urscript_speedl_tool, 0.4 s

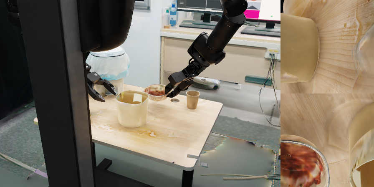R 136 577 1244, -45 75 47, -52 -66 55, 8. L -140 589 1215, 73 56 -38, 44 3 90, 92. Camera 680, 0 42 91, 100 0 0

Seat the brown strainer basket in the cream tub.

speedl(in_tool([0.008, 0.035, -0.038, 0.00, 0.04, -0.06]), a=5) # right
rq_move(255) # right
speedl(in_tool([0.000, 0.000, 0.000, 0.00, 0.00, 0.00]), a=5) # left
rq_move(0) # left
